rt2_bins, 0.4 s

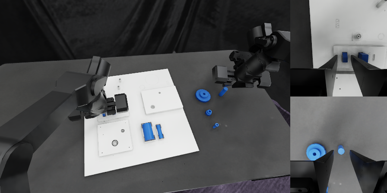R 452 -383 74, 20 -6 -98, -28 -96 0, 33. L 434 114 31, 21 1 -98, 3 -100 0, 28. Camera 171 22 537, 51 -12 -85, -18 -98 4

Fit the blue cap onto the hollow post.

0 128 128 128 128 128 128 154 133 138 150 128 128 128 173
